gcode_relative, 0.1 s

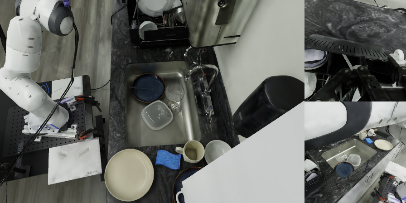R 496 550 227, -2 2 -100, -8 100 3, 37. Camera 464 -521 974, 8 44 -89, 98 -20 -1

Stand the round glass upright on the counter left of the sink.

G91 G1 X0.0 Y-0.2 Z3.1 A0.0 B0.0 C0.0 S38.3
